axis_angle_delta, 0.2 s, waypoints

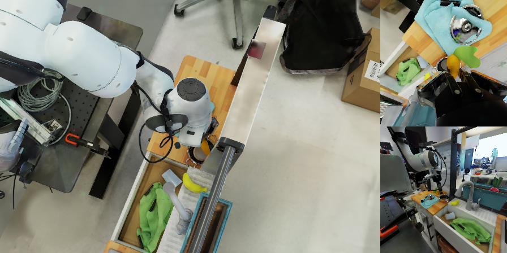R 646 44 78, 15 -11 -98, 60 80 0, 24. Camera 704 -201 1215, -9 23 -97, 93 38 0

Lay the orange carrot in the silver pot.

position: 0.7 -1.0 -1.3; rotation: -0.15 -0.08 -0.99 3.0; gripper: 0.0
